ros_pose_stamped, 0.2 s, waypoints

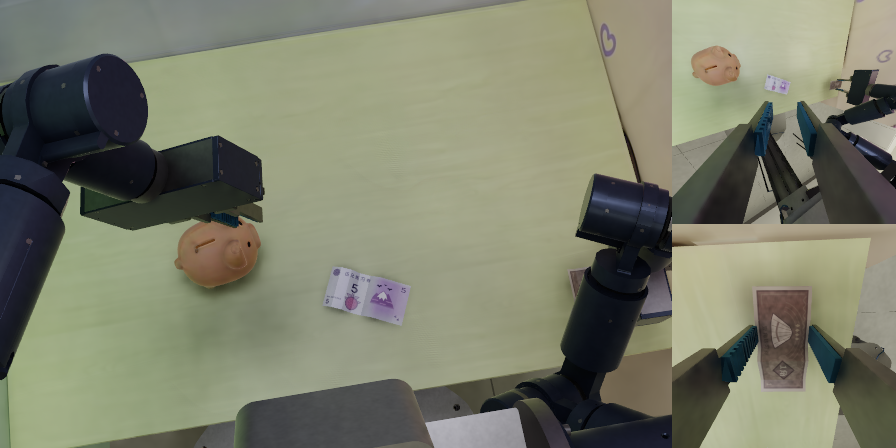R 239 -442 62, -1 -12 -99, -100 4 0, 48. L 330 58 355, -4 -45 -89, -8 -89 45, 24. Camera 70 -3 1178, 27 -5 -96, -16 -99 0
right_pose: {position: {x: 0.2387, y: -0.4418, z: 0.0616}, orientation: {x: 0.692, y: -0.719, z: 0.042, w: 0.047}}
right_gripper: {position: 0.0481}
left_pose: {position: {x: 0.3304, y: 0.0580, z: 0.3547}, orientation: {x: 0.972, y: -0.045, z: -0.011, w: 0.231}}
left_gripper: {position: 0.0240}

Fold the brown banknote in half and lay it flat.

right_pose: {position: {x: 0.2570, y: -0.4289, z: 0.0616}, orientation: {x: 0.695, y: -0.717, z: 0.050, w: 0.021}}
right_gripper: {position: 0.0434}
left_gripper: {position: 0.0243}
